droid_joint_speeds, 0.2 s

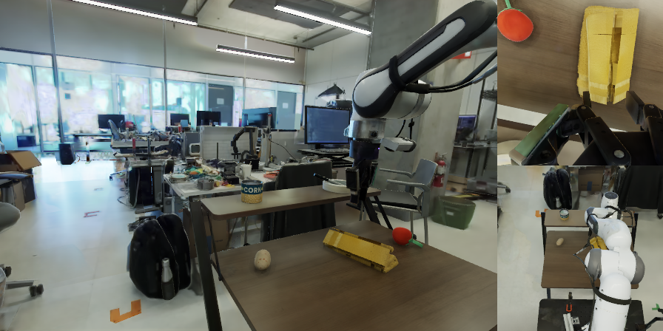R joints -11 55 10 -71 -9 125 -18, 749 -48 151, -1 2 -100, -31 95 2, 46. Camera 265 518 357, 90 -40 -17, -41 -91 3

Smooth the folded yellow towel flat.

[0.00, -0.02, -0.01, -0.06, -0.01, 0.05, 0.01, 0.02]
